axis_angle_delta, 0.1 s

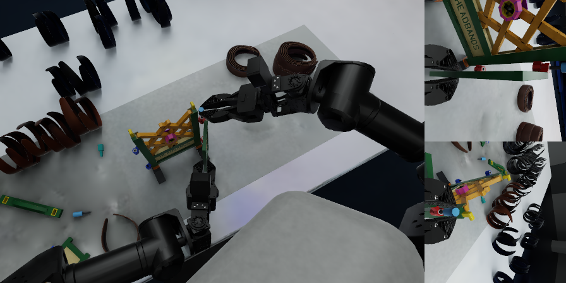R 479 -108 265, 49 72 -50, 82 -57 -1, 14. L 390 -66 103, 75 -42 -51, -49 -87 0, 10. Camera 165 21 872, 34 -17 -93, -44 -90 0

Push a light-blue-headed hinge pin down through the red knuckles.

right position: 0.0 0.0 -0.4; rotation: 0.67 0.20 -0.71 0.2; gripper: 0.0
left position: 0.0 0.0 0.0; gripper: 0.0
